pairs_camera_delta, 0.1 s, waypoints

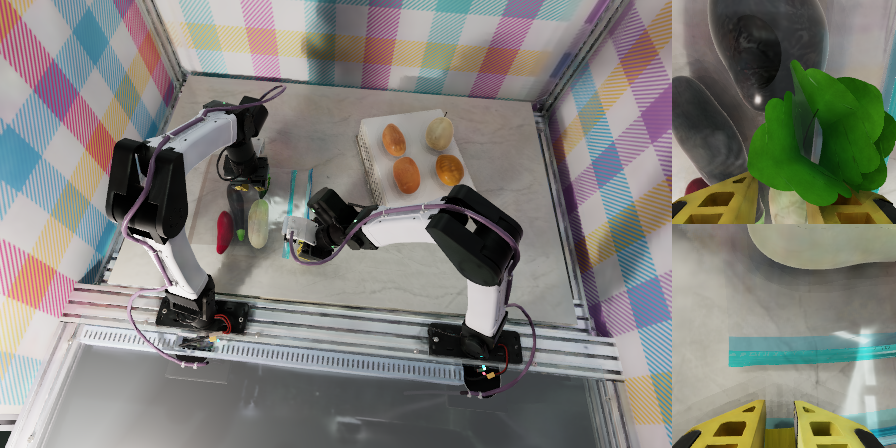R -83 56 922, -64 26 72, 8 -91 40, 14. L -206 -93 930, -2 44 90, 100 3 1, 25. Camera 860, 2 -47 -88

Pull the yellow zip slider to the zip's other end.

R: position x=+3 y=+28 z=-10 rotation rx=-0.7 ry=+0.7 rz=-1.4 grip=-14 | L: position x=+1 y=+7 z=+22 rotation rx=+0.4 ry=+0.5 rz=+0.3 grip=-1
